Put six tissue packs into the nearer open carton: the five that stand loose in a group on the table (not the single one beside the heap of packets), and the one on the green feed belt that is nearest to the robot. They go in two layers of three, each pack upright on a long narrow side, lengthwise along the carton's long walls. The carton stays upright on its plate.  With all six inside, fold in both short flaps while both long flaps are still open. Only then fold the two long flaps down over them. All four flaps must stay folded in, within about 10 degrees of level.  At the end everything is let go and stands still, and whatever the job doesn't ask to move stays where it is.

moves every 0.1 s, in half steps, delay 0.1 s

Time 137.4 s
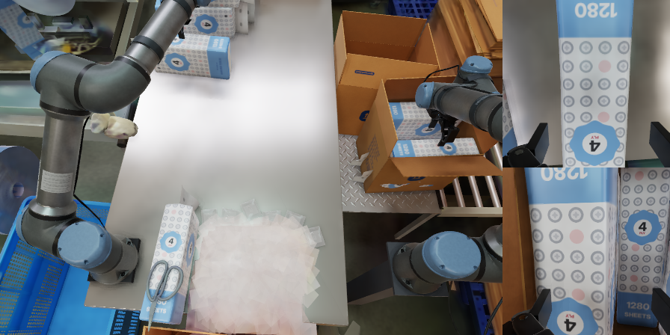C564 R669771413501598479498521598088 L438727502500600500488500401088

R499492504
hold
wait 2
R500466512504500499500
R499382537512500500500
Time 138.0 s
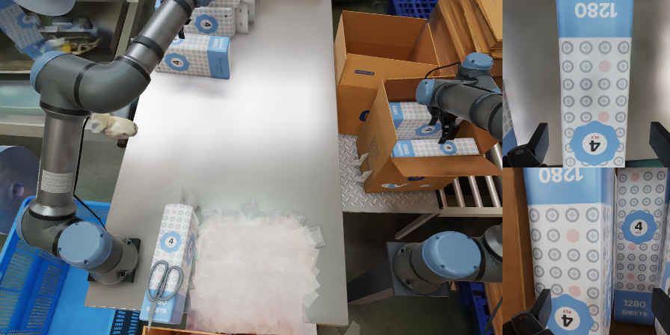C564 R669769414501598479498521598088 L438727502500600500488500401088

R499274555523500502500
R497202546531500502500
R498296521521500502500
R497324496518500500500
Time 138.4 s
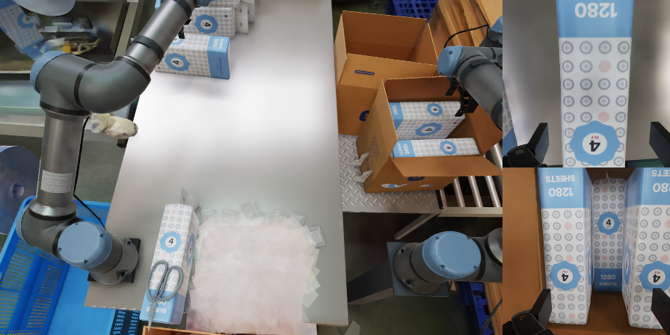C564 R669731422500600493497507600088 L438727502500600500488500401088

R500376488512500500500
R498394490510500500500
R499476496
hold
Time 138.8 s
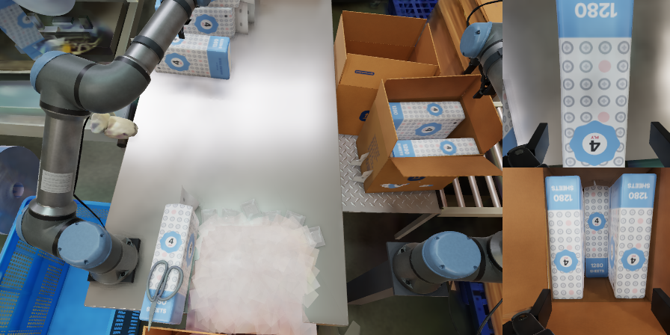C564 R668709421500600500498500600088 L438727502500600500488500401088

hold
hold
L500512500
L498524500
L498534500500502500500
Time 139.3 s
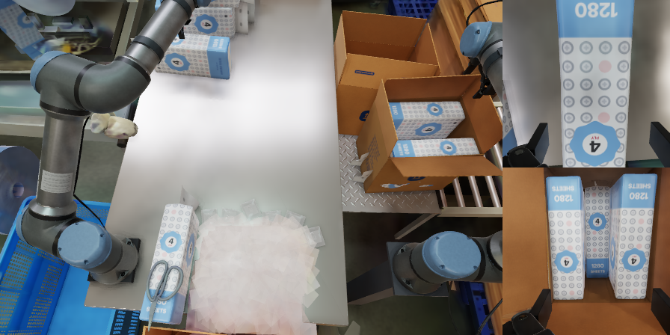C564 R668710421500600500498500600088 L438728502500600500488500401088

L498530502
L498530502
L498532500
L496536499
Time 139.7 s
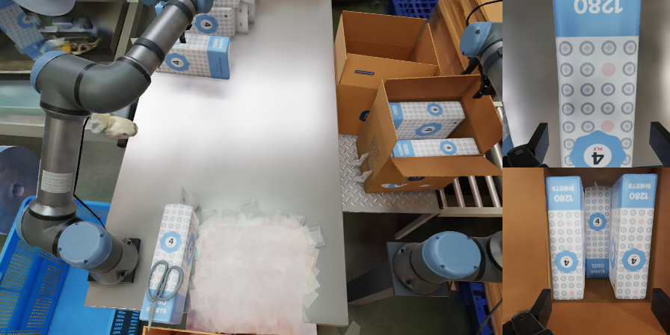C564 R668710421500600500498500600088 L438734503500600500487500401088

L496532501
L498528500
L498530500
L498530500
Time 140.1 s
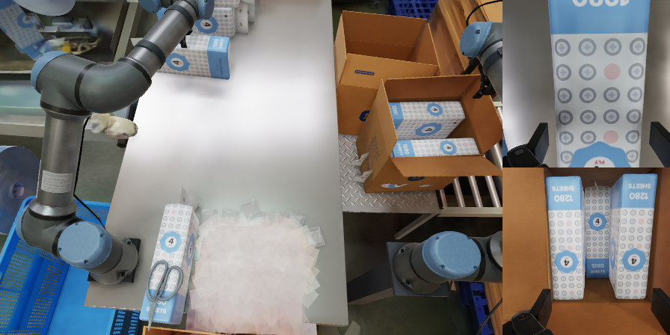C564 R668710421500600500497500600088 L437739502500600500487500401088

L498528500
L498524500
L498518498
L498514500
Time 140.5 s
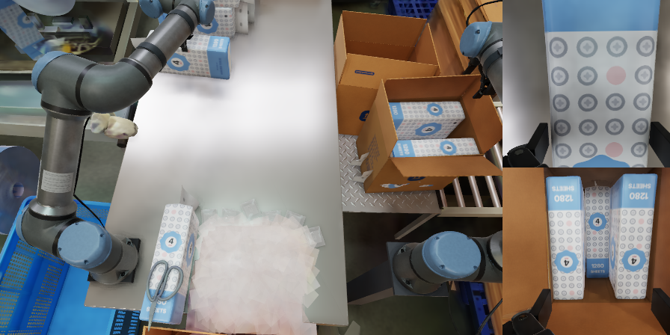C564 R668710421500600500497500600088 L437744502500600500487500401088

L498510500
L498504500
L498502500500500500460
L498502500500500500460
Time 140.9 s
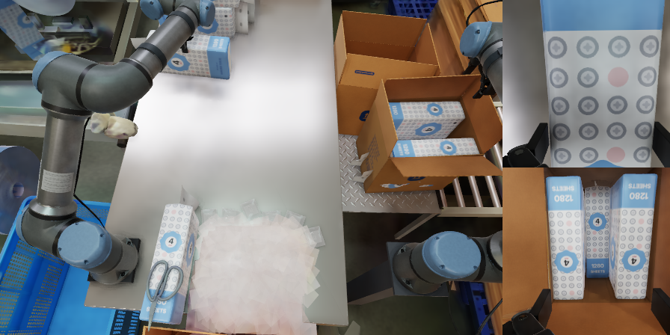C564 R668710421500600500497500600088 L437745502500600500487500401088

L498500500500500500460
L498500498500500500460
L498500498500500500460
L498500498500500500460
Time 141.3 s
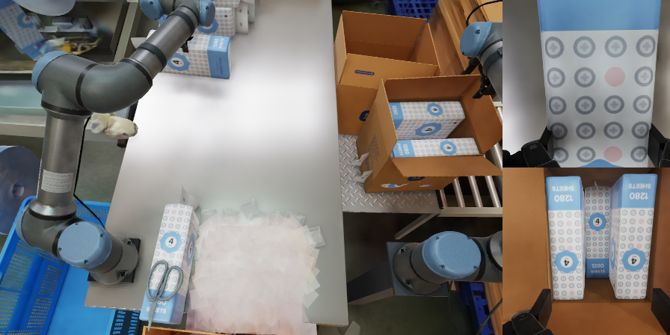C564 R668710421500600500497500600088 L437745502500600500487500401074

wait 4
L498488498
L498476498
L498470498
L500464502
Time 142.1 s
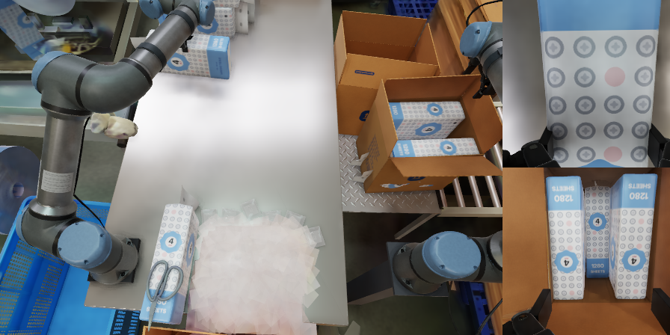C564 R668710421500600500497500600088 L437743502500600499487499401074

L500462502
L500464502
L498476502
L498486502
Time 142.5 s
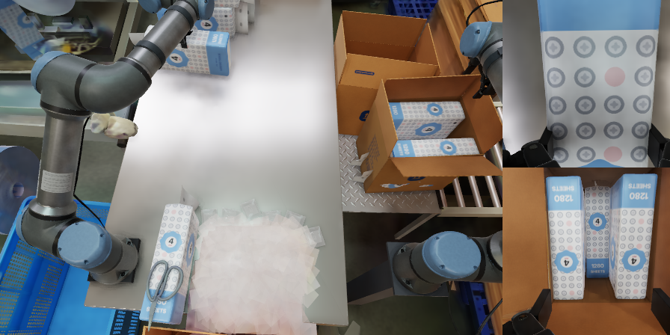C564 R668710421500600500497500600088 L437739502500600499487499401074

L500490502
L498492500
L498492500
L498492500
L500494500
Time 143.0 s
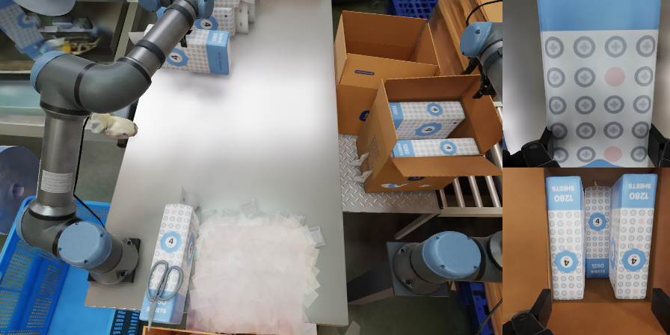C564 R668710421500600500497500600088 L437738502500600500487500401074

hold
hold
hold
hold
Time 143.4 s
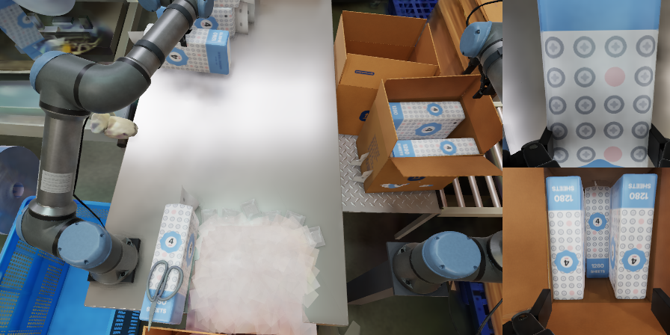C564 R668710421500600500497500600088 L437737502500600500487500401074

L543500491
L649498462
L785496414
L726500426
L756502392
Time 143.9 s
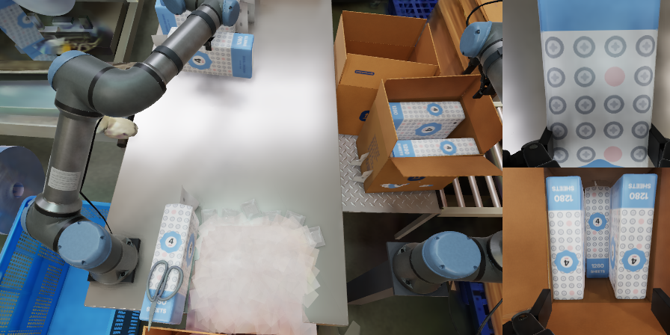C564 R668710421500600500497500600088 L468736493501600500487500401074

L778502350
L748502364
L687502375
L621504412
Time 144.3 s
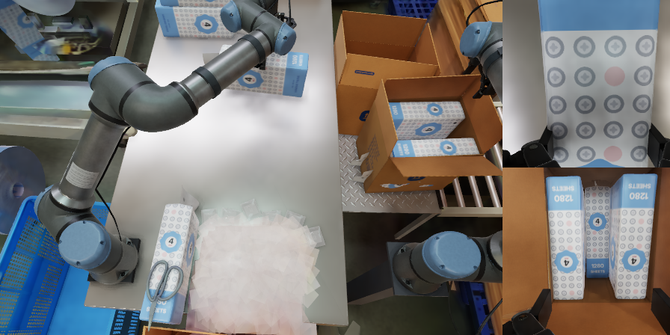C564 R668710421500600500497500600088 L511735471501600500487500401074

L605504422
L523506481
L500506500
L500506500
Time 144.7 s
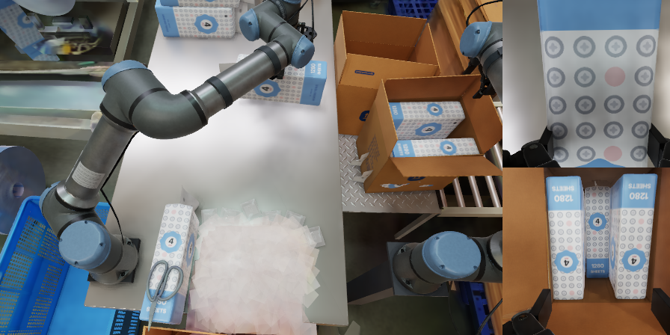C564 R668710421500600500497500600088 L525735461501600500487500401074

L500506500
L498504500
hold
L500514500
L500526500
L500524500
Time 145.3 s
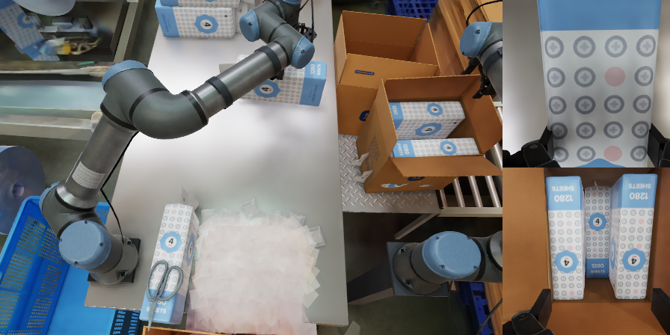C564 R668710421500600500497500600088 L525736461500600500487500401074

L500524500
L500526500
L500524500
L500516500
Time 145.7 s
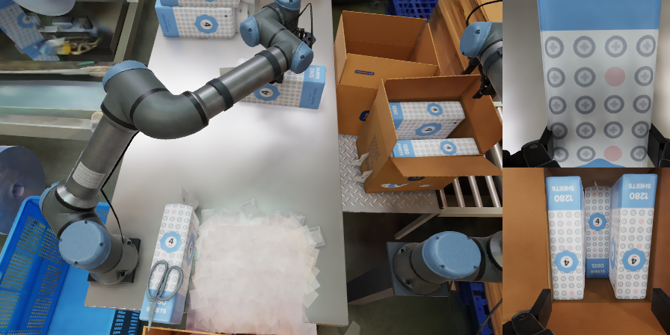C564 R668710421500600500497500600088 L525741461500600500487500401074

L500512500
L500516500
L500516500
L500510500
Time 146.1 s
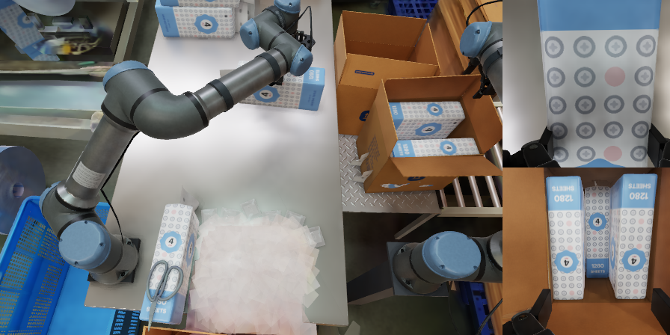C564 R668710421500600500497500600088 L525743461500600500487500401074

L500504500
L500502500500500500514
L500502500500500500514
L500500500500500500514
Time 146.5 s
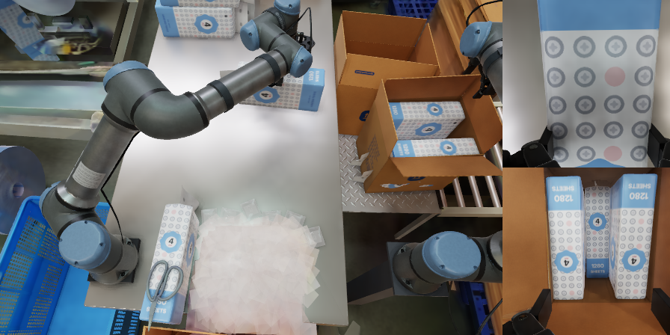C564 R668710421500600500497500600088 L525744461500600500487500401076

L500500500500500500510
hold
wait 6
L500488500
L500476500
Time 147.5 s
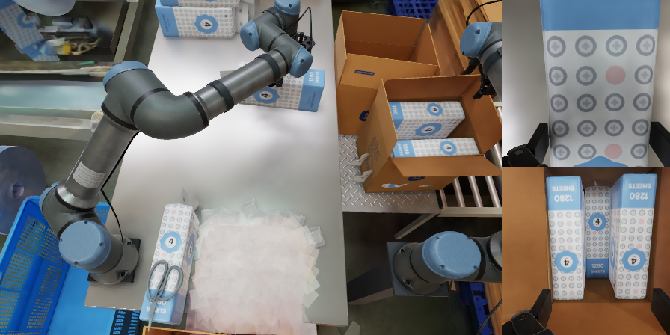C564 R668710421500600500497500600088 L525744461500600500487500401088

L500466500
L502466500
L502464502
L502462502
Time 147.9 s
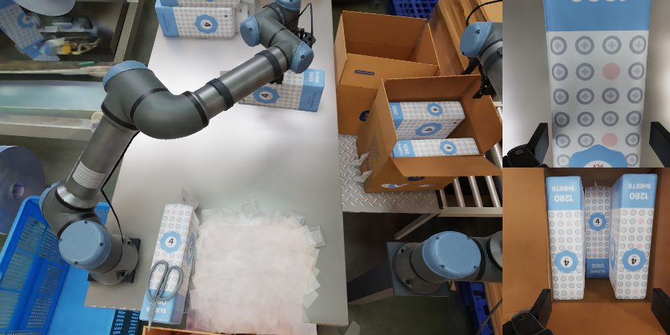C564 R668710421500600500497500600088 L525740461500600500487500401088

L500462500
L500466500
L500474500
L502486502
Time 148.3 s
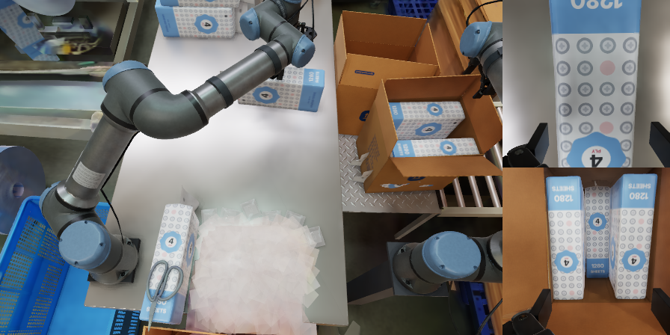C564 R668710421500600500497500600088 L525734461500600500487500401088

L500494500
L500494500
hold
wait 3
L470490512500498500500
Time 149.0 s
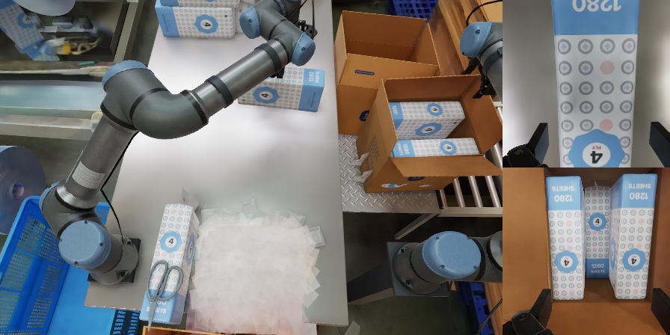C564 R668710421500600500497500600088 L525733461500600500487500401088

L389466545500492500500
L276436576500484500500
L176414583500478500500
L269440548502486500500
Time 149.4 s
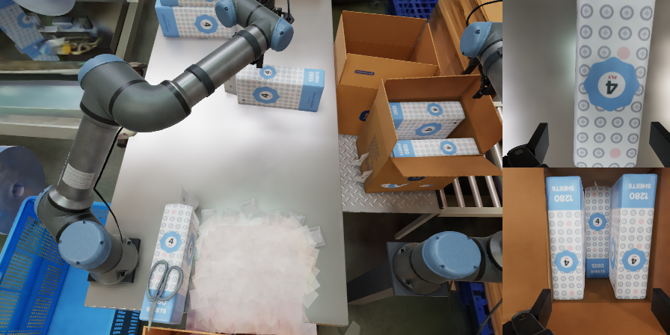C564 R668710421500600500497500600088 L499726470500600500493500400088

L244440525502484500500
L210442499500480500500
L242448497500482500500
L284462472500486500500
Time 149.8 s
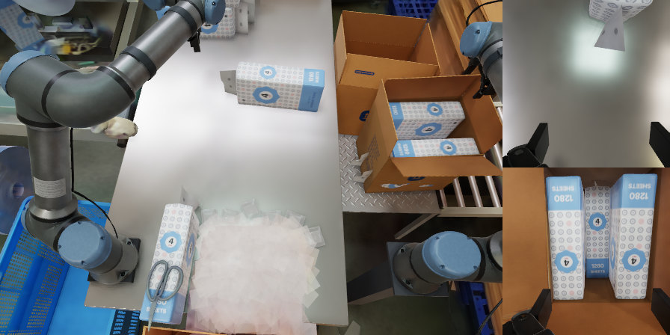C564 R668710421500600500497500600088 L447714474500600500505500400088

L310472459500488500500
L305472454500486500500
L418486478502494500500
L483500495
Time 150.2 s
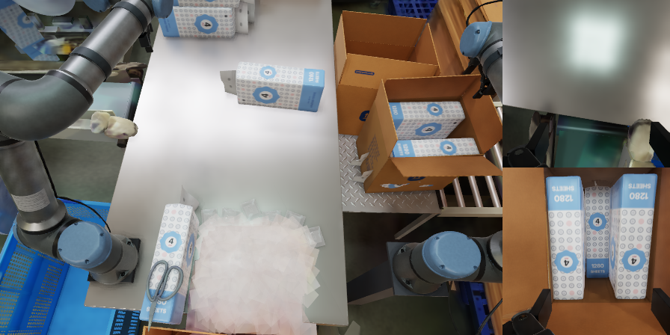C564 R668710421500600500497500600088 L414709467500600500513500401088

hold
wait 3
R492500510
R463498538500502500500
R418498580502504500500
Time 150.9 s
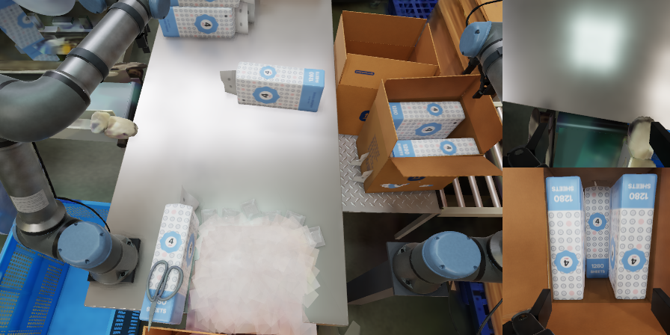C564 R667710422500600500498500600088 L413709467500600500513500401088

R366500617500506500500
R318504639500506500500
R270510646500508500500
R230522638500508500500
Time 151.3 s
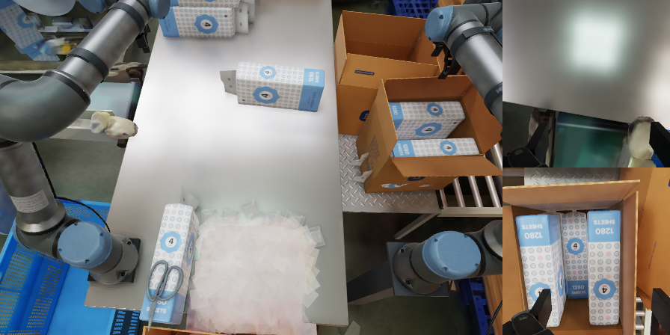C564 R642710443500600500501500600088 L413709467500600500513500401088

R317518584500506500500
R300524569500506500500
R258532557500508500500
R284526550
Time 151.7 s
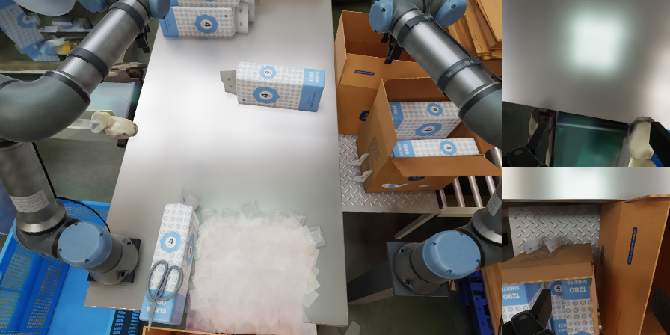C564 R602714460500600500506500600088 L413709467500600500513500401088

R289534524498506498500
R271540507500506500500
R297534504
R326534488500504500500
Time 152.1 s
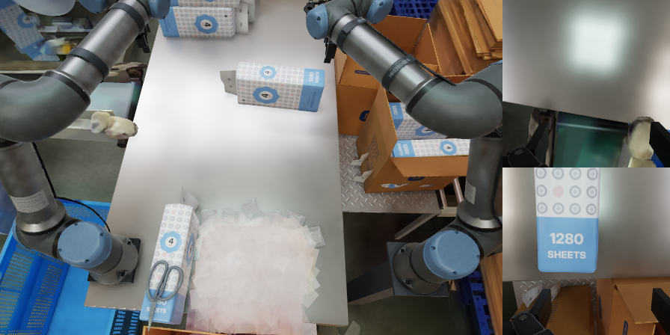C564 R559720465500600500510500600088 L413709467500600500513500401088

R332534479500504500500
R304540468500506500500
R381526475
R447510488
